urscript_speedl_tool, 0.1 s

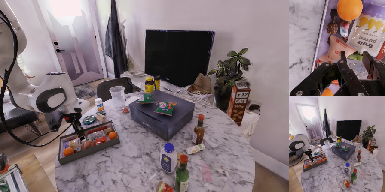R -362 508 547, 1 100 1, -64 0 76, 34. Camera 588, -3 47 88, 100 6 0

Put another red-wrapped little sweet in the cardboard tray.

speedl(in_tool([-0.245, 0.147, -0.018, 0.00, 0.07, 0.98]), a=5)
rq_move(154)
